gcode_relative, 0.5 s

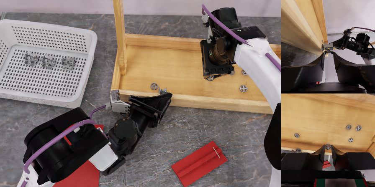R 454 -197 93, 40 4 -91, 11 -99 0, 24. L 371 -63 75, 90 -44 -3, 2 -3 100, 31. Camera -23 -3 841, 47 2 -88, 3 -100 0

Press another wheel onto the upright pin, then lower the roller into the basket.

T1 G91 G1 X-22.2 Y63.4 Z20.7 A0.0 B0.4 C-0.2 S0.0
T2 G91 G1 X0.0 Y0.0 Z0.0 A0.0 B0.0 C0.0 S0.0
